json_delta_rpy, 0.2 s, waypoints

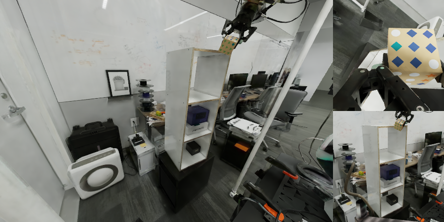R 519 -46 314, 4 52 -85, 81 49 33, 58. Camera 170 517 215, 78 -49 -40, -52 -85 3

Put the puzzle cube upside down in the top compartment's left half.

{"arm": {"position": {"x": -5.2, "y": 2.6, "z": -34.2}, "rotation": {"roll": -10.5, "pitch": -10.0, "yaw": 9.3}, "grip": 0.44}}
